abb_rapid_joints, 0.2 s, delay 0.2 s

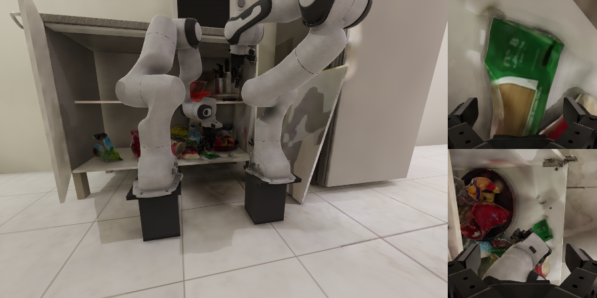R joints 16 -60 -2 -157 -8 118 62, 328 -173 453, 37 0 -93, -93 0 -37, 85. L joints -28 27 -1 -135 20 164 41, 449 -28 53, 10 4 -99, -71 70 -4, 85. Camera -726 129 353, 95 -21 -25, -22 -98 0
T_ROB_R: MoveAbsJ [15.6,-59.9,-1.7,-156.7,-7.6,117.9,61.9], vmax, fine, tool0;
T_ROB_R: g_MoveTo 84.6;
T_ROB_L: MoveAbsJ [-28.1,26.5,-1.1,-134.6,20.1,163.9,41.4], vmax, fine, tool0;
T_ROB_L: g_MoveTo 84.8;

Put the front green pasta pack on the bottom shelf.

T_ROB_R: g_MoveTo 85.0;
T_ROB_L: MoveAbsJ [-28.7,29.0,-0.3,-133.6,20.7,165.9,40.7], vmax, fine, tool0;
